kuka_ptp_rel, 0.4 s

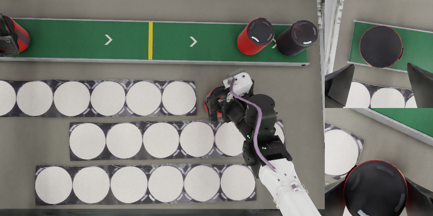R joints 9 95 51 5 -12 -9, 417 -207 77, 71 33 -62, 40 -92 -3, 81. L joints 9 118 102 -24 -1 0, 554 400 158, 75 13 -65, 17 -99 0, 90. Camera 303 -12 878, 10 -3 -99, 1 -100 3

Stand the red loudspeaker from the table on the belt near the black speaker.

R: PTP_REL {A1 0.93, A2 6.28, A3 13.70, A4 -6.34, A5 4.69, A6 3.54}
R: GRIP(60.3)
L: GRIP(90.8)
